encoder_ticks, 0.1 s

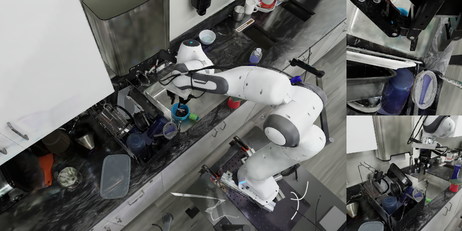R joints -13 -5 15 -127 21 116 65, 491 92 432, -9 30 -95, -96 -28 0, 35. Camera 49 510 1491, 34 -31 -89, -67 -74 0
1903,1997,2221,607,2287,3371,2785,35

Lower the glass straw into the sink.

1928,1971,2255,599,2251,3375,2853,35
